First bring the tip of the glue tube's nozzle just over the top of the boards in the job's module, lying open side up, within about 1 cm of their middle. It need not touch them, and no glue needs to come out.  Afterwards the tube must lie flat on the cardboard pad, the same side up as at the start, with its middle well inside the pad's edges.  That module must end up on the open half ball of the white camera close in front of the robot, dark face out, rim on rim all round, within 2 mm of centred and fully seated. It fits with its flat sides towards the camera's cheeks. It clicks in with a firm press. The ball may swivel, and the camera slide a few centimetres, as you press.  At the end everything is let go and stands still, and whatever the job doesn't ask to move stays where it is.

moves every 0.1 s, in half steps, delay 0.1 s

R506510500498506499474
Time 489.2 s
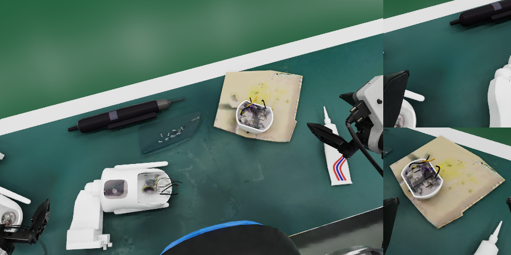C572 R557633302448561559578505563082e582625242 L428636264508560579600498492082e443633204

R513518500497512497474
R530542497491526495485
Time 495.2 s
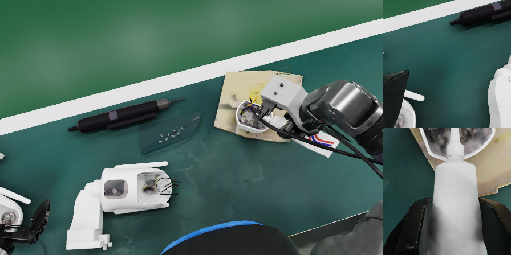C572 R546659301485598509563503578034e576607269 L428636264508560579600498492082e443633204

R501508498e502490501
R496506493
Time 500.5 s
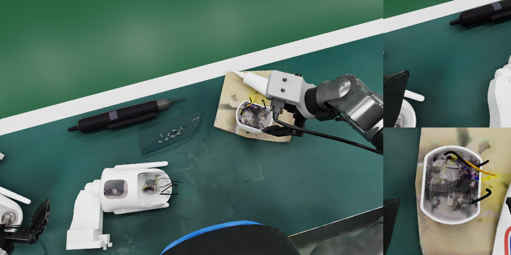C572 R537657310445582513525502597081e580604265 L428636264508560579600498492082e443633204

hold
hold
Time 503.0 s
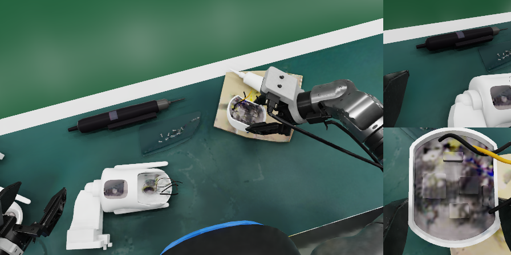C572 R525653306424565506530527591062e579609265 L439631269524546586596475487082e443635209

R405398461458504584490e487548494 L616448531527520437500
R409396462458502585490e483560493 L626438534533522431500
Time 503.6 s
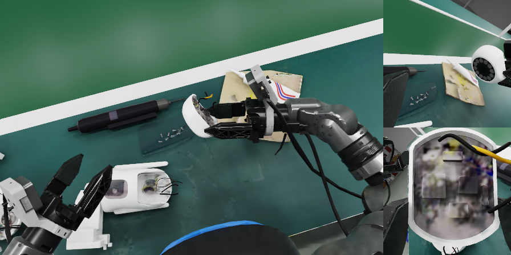C572 R501631296400499497497571570062e574623263 L463620278548506587570437466082e451643211

R429404466464502577490 L584458525525516453500
R438414469467502569490e422574466 L571468521520514462500
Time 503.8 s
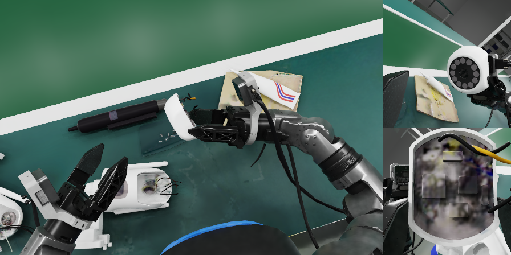C572 R493623293403475500480577561062e569630261 L470616280551490585557430458082e456646212

R456440474477500549490e434556470 L552480514512510474500
R470454481485498535490 L541484508510508482500e527510508
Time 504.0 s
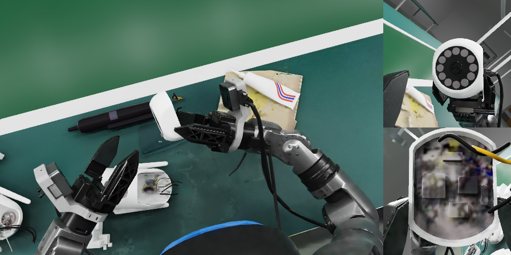C572 R488617291410457505466577554062e563636258 L475614282551480584548426453082e461648214

R487474488497498516490 L527490502506506493500e508502500
R493482488499498510490 L519492499503506497500
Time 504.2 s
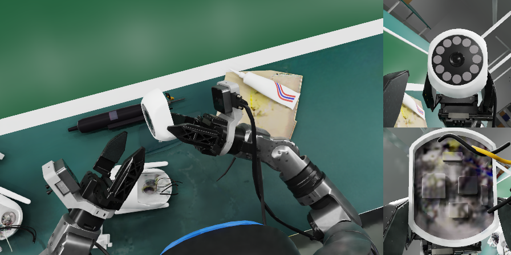C572 R486614290414450508460576551062e559639256 L477613283551476583545425451082e464649215

R497488489501496504490 L515494498502506499500
R498488487501496504490 L513494498502506499500
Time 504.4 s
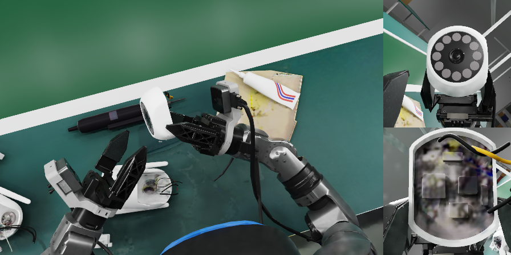C572 R486614290414449509460576551062e558640256 L477613283551476583545425451082e464649215

R498488487501496504490 L513494498503506497500
R498488487502496507490 L513494498503506497500
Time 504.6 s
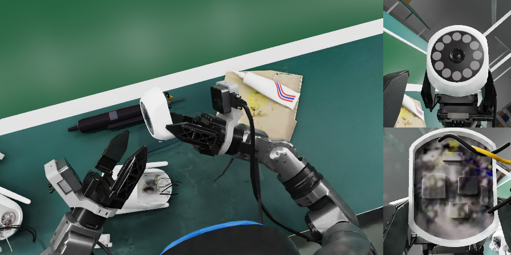C572 R486613290414449509460576551062e558640256 L478613283551476582545425451082e464649215

R499492489501496504490 L511496497
R500494494 L507496498
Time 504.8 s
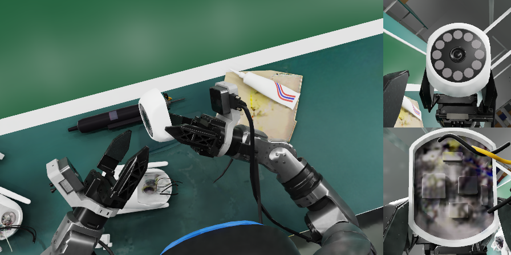C572 R485613289415448508459576551062e558640256 L479613283552475582543425450082e464649215

R499496496 L502498499
hold
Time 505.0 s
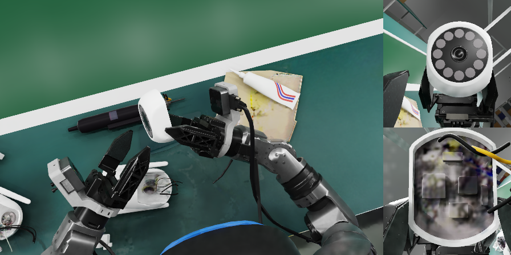C572 R485612289415448507458575551062e558640256 L479612283552475581543425449082e464649215

hold
hold
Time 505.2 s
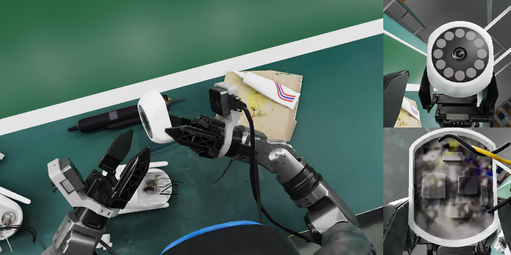C572 R485612289415448507458575551062e558640256 L479612283553474581543426449082e464649215

hold
L506496508
L510494516501500496500
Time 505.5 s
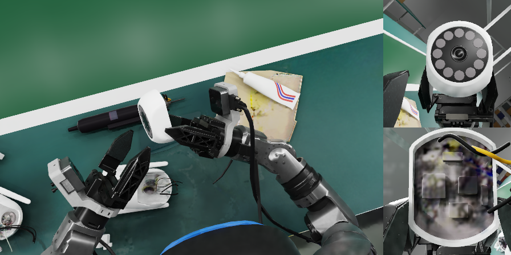C572 R485612289415448507458575551062e558640256 L479612283553474581543426448082e464649215

L515492527500498494500
L516494538500496494500
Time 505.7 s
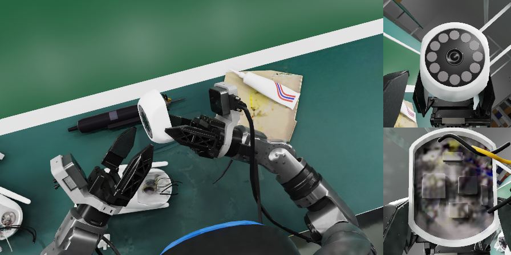C572 R485612289415448507458575551062e558640256 L481611285553472580540425447082e465649218

L514494536499496496500
L512498531
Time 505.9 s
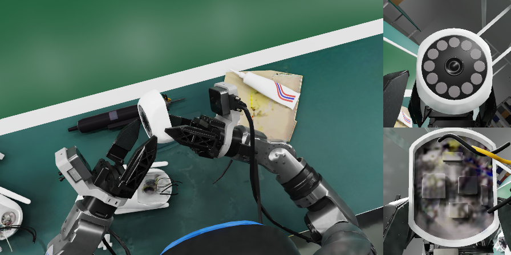C572 R485612289415448507458575551062e558640256 L482610287552470580539425447082e466649220

L505502518496498499460
L501504511498498499460
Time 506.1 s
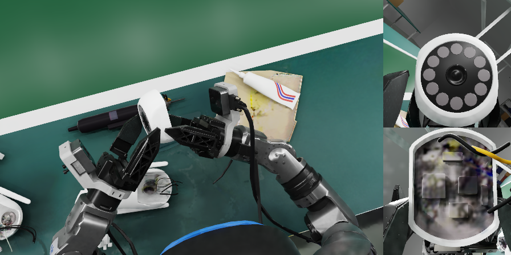C572 R485612289415448507458575551062e558640256 L483609289551470580539425447075e467650222

L501504504498498499460
L501502502500498500460
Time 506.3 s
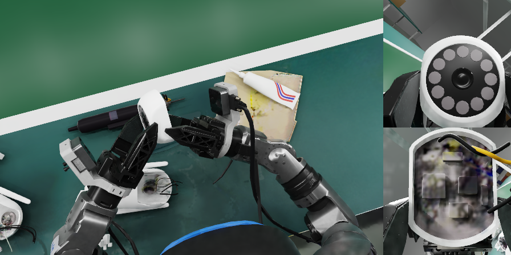C572 R485612289415447507458575551062e558640256 L483609290551471581539424448062e467650223

L502502501500500500460
L502502501499500502460
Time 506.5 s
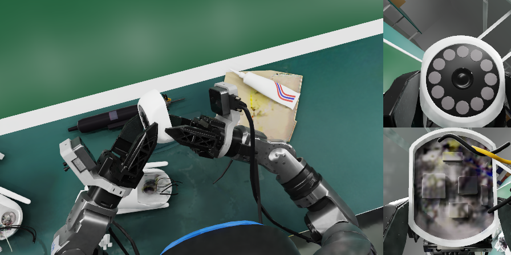C572 R485612289415447507458575551062e558640256 L483609290550470581539424448062e468650223

hold
hold
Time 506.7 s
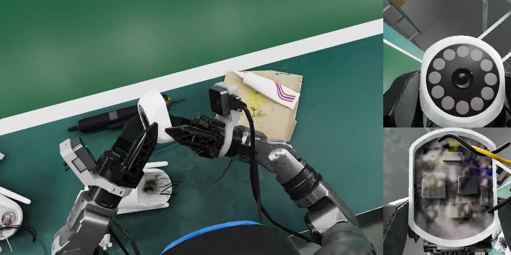C572 R485612289415447507458575551062e558640256 L483609290550470581539424448062e468650223

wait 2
R500502500500500500521
R500502500500500500521
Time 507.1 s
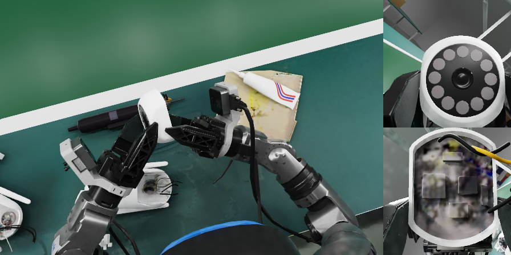C572 R485612289415447507458575551063e558640256 L483609290550471581539424448062e468650223

R500502500500500500517
L496496501
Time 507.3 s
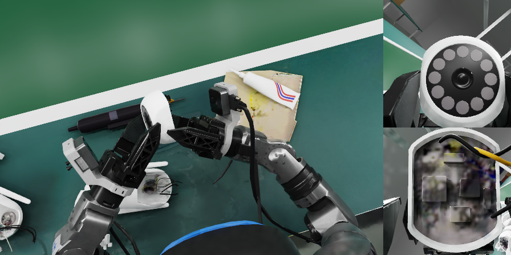C572 R485612289415447507457575550081e558640256 L484610290551472581539424448062e468650223

L496496501
L498496501
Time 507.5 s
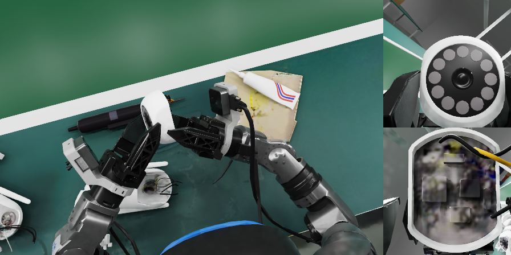C572 R485612289415447507457575550081e558640256 L484610290552472581539424448062e467650223

L498496499
R513508500
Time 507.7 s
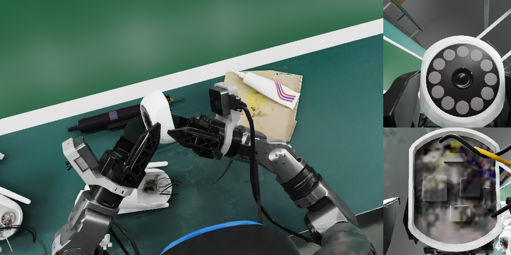C572 R485612289415447507457575550081e558640256 L483610290551472581540424448062e467650223

R527516500
R554538495508502494500
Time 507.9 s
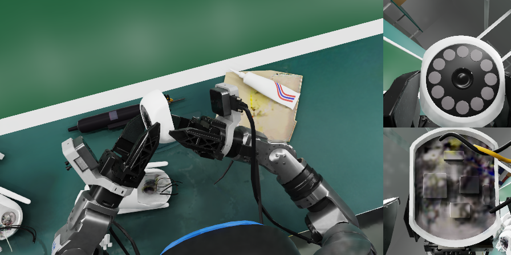C572 R487613288415447507457575550081e559640255 L483610290551472581540424448062e467650223

R576552491516504490500
R577568481542508473500 L501506496502504507490
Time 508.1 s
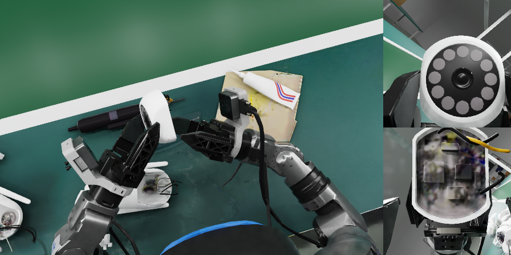C572 R492617288414449506459575552081e563639253 L483610290551471581540424448062e467649223

R569572473562512460500 L502512494502510515490
R553574468578514450500e544482459 L503530489501520538490
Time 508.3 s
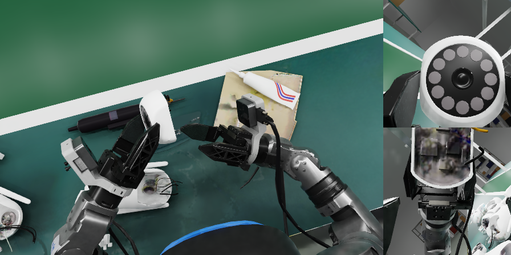C572 R498624286410456503467572561081e568637250 L484610290553471580540425447062e466649223

R542570465583514448500e535486452 L505544485503528553490
R520572460585514446500 L505560476504536570490
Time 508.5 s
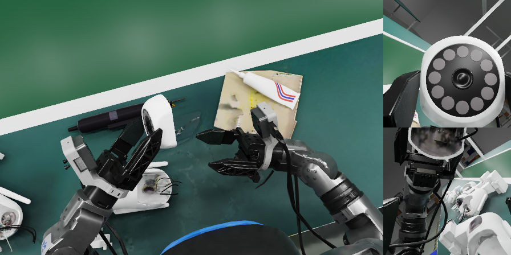C572 R503633281403475497483558580081e573635245 L484613288565480573546434441062e460647223

R503574455586514444500 L504568474504542578490
R490566457580514451500 L502574473504544585490
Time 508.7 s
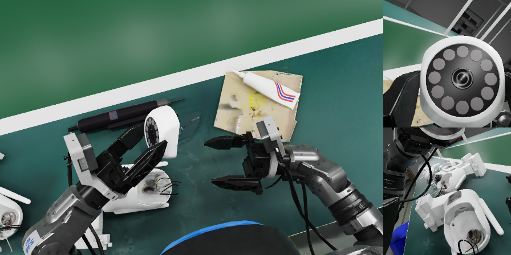C572 R504640277400492498495539592081e575634240 L485617285577494564552447433062e452643223

R485558458572510455500 L502576473504544585490
R488540469553508468500 L499576475504542585490
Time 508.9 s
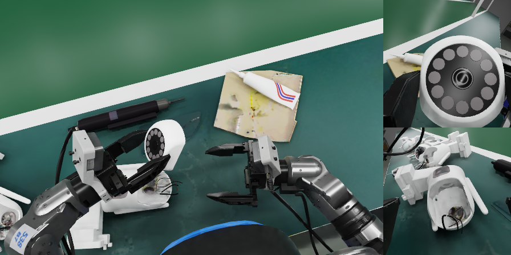C572 R504644275400503500501524597081e575634237 L486622283584510554553458426062e446639224

R490526476538504478500 L497572476508542586490
R493512488518502489500 L497570474508544586490
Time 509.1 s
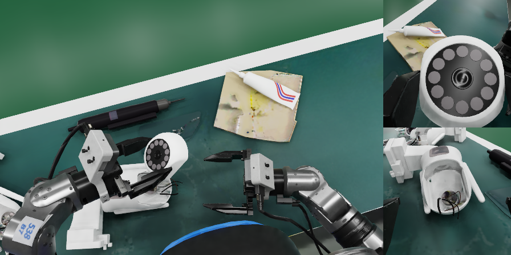C572 R503649272401514503504506600081e576633234 L487630279585536539549476416062e439630225

R495504494507502496500 L495570475510544586490
L493570475510544586490
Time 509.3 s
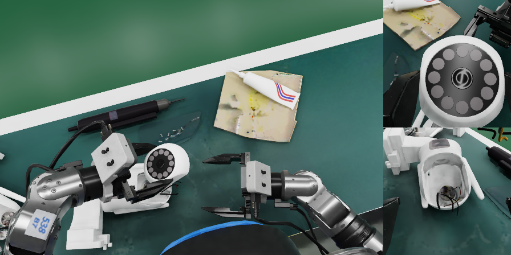C572 R502649271401516504504503600081e576633233 L487635276578556528539490409062e436624228

L490572476510544586490
L490566478507538580490
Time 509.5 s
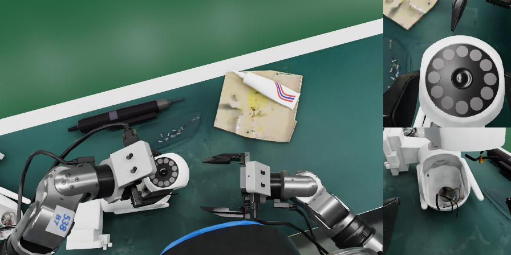C572 R502649271401516504505502600081e576633233 L488641273566573518525502403062e435618232

L487562481505532573490
L484546489505520554490
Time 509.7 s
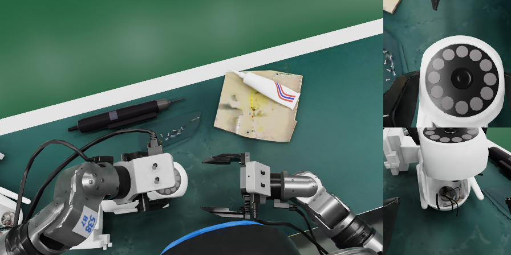C572 R502649271401516505505503600081e576633233 L488644271554583513514507401062e435615236

L486532498505512539490
L488516507506502521490
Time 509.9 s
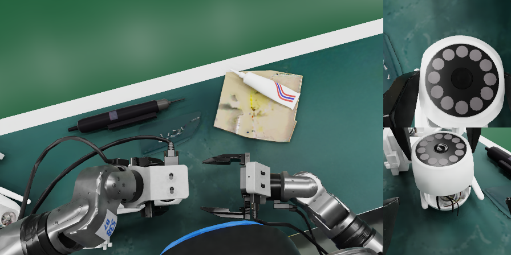C572 R502649271401516505505503600081e576633233 L487649269541591509504508400062e436612240

L490504514507496511490
L490496518508494502490
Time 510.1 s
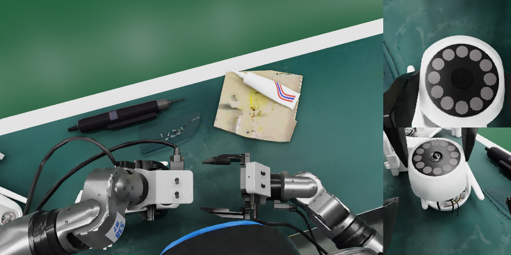C572 R502649271401516505505503600081e576633233 L487651267536593507501507400062e437612242

L494492521508494500490
L494492521508494500490
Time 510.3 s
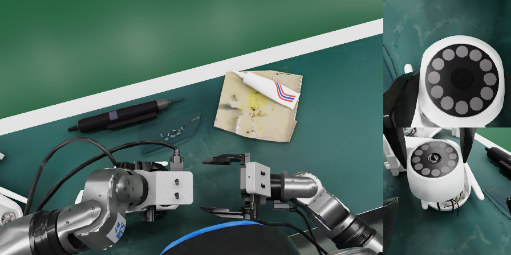C572 R502649271401516505505503600081e576633233 L487651267536593507501507400062e437612242

L493492523508492500490
L494492519508494500490
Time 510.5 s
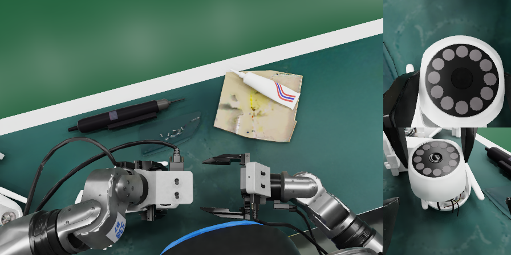C572 R502649271401516505505503600081e576633233 L486650268535593509502509400062e437612242

L496494513506496500490
L498496506
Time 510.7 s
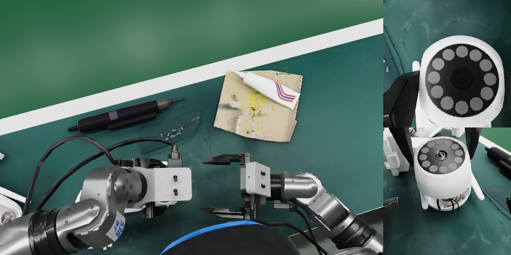C572 R502649271401516505505503600081e576633233 L486650270535593511504510401062e437612242

hold
hold
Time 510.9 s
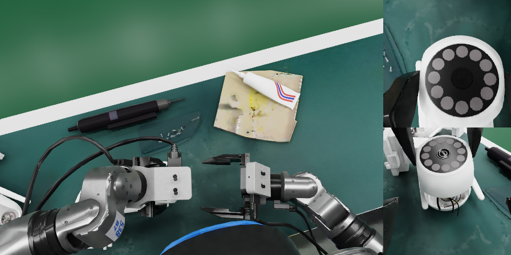C572 R502649271401516505505503600081e576633233 L486650270535593512504511401062e437612242

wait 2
L499504498499498498490
L499510498500498494490
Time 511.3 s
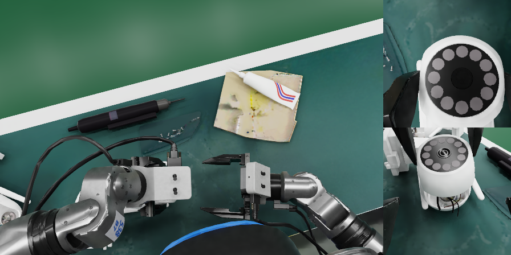C572 R502649271401516505505503600081e576633233 L486650270535593512504511401062e437612241

L492522498500498494490
L485530502
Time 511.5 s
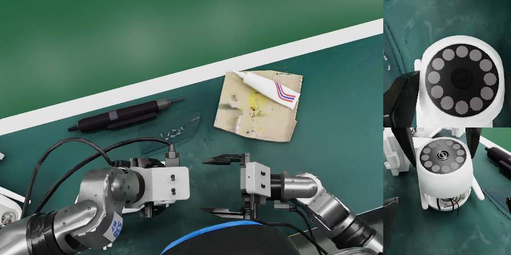C572 R502649271401516505505503600081e576633233 L485651270537592512506511401062e436613240

L484530506
L487530502
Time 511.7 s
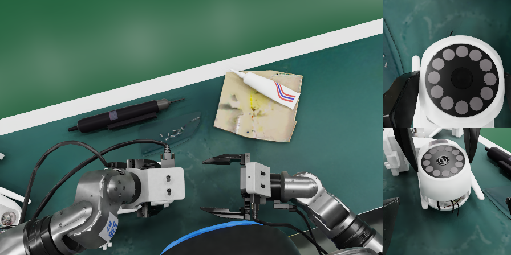C572 R502649271401516505505503600081e576633233 L483654270538592513507511401062e435614237

L492524500
L494520500
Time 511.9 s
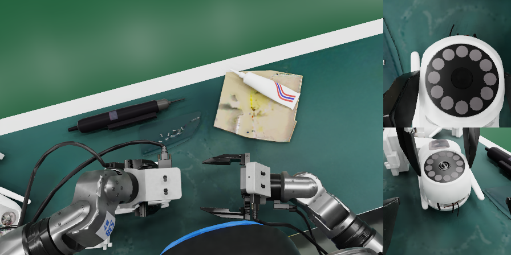C572 R502649271401516505505503600081e576633233 L482656270538592513507511401062e435614236

L498512499
L501508498
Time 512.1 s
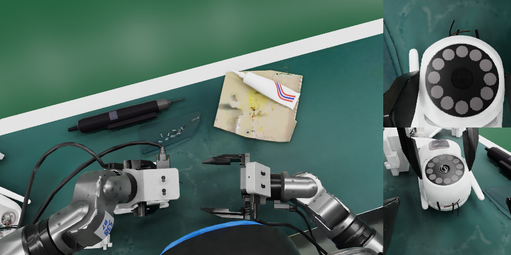C572 R502649271401516505505503600081e576633233 L482657271538592513506511401062e434615235

L501504496
L501502498
